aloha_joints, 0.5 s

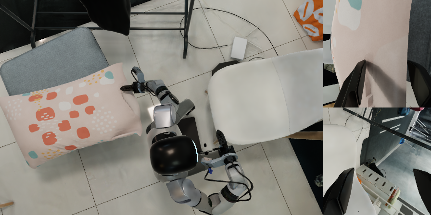R joints -50 -41 22 -14 -8 -53 70, 213 18 780, 0 84 -54, -25 53 81, 78. L joints -21 15 127 39 56 41 36, -157 370 511, -87 20 -44, 47 13 -87, 54. Camera -34 14 1878, 3 16 -99, 98 -21 0
[-0.359, 0.265, 2.210, 0.677, 0.978, 0.718, 0.620, 0.69, -0.866, -0.708, 0.384, -0.243, -0.147, -0.924, 1.216, 1.00]

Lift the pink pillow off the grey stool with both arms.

[-0.451, 0.339, 2.153, 0.575, 1.051, 0.894, 0.546, 0.19, -0.866, -0.708, 0.384, -0.243, -0.147, -0.924, 1.216, 1.00]
